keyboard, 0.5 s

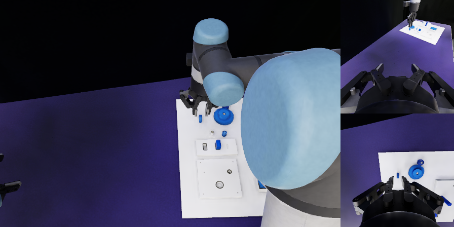R 92 742 558, 0 100 0, 100 0 2, 25. L -373 665 325, 57 64 51, 66 0 -75, 85. Camera 803, 0 81 59, 100 0 0

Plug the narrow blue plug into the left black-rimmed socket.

R> f11 x5
